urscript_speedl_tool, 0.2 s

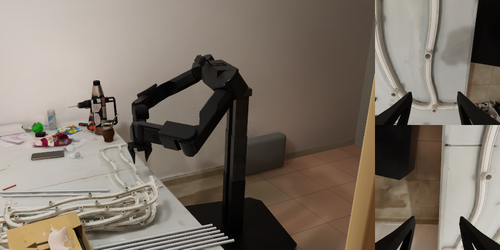R -249 809 1954, -1 100 0, -89 -1 -47, 56. L -230 809 1719, -1 100 1, 91 0 41, 58. Base. Camera 910, 0 34 94, 100 0 0

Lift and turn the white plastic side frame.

speedl(in_tool([0.000, 0.000, 0.000, 0.00, 0.00, 0.00]), a=5) # right
rq_move(113) # right
speedl(in_tool([0.000, 0.000, 0.000, 0.00, 0.00, 0.00]), a=5) # left
rq_move(107) # left
set_base([0.049, 0.009, -0.03])
